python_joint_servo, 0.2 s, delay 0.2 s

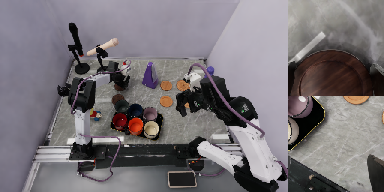R joints 30 54 81 -74 -1 0, 170 -202 303, 60 36 -71, 51 -86 0, 88. L joints -16 126 88 -16 16 20, 497 137 18, 48 -42 -77, -65 -76 1, 84. Camera -124 7 858, 51 -3 -86, -2 -100 2
right.servo_j([0.525, 0.944, 1.415, -1.286, -0.022, 0.008])
right.gripper.move(0.088)
left.servo_j([-0.276, 2.207, 1.543, -0.285, 0.275, 0.356])
left.gripper.move(0.084)

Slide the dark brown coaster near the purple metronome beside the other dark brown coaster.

right.gripper.move(0.089)
left.servo_j([-0.278, 2.209, 1.567, -0.298, 0.279, 0.352])
left.gripper.move(0.089)
